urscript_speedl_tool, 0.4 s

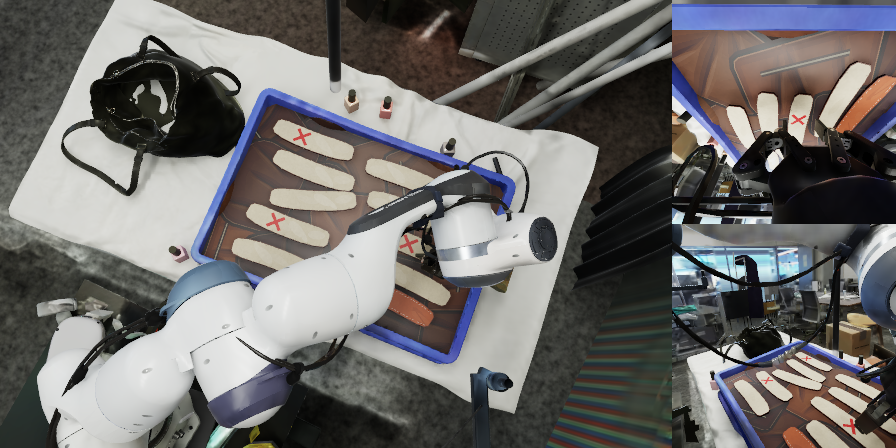R 186 1159 222, -38 91 15, -37 0 -93, 53. Camera 1272, 0 97 22, 100 0 0

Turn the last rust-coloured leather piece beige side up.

speedl(in_tool([-0.076, 0.111, 0.004, 0.01, 0.66, 0.02]), a=5)
rq_move(98)
